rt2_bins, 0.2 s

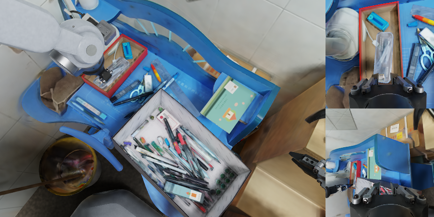R 504 -233 255, 23 70 -68, -4 -69 -72, 26. L 471 319 71, 14 18 -97, -2 -98 -18, 28. Camera 289 -29 780, 27 17 -95, 56 -83 1

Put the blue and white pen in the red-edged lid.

0 128 128 128 128 128 128 182 144 113 133 128 126 122 178
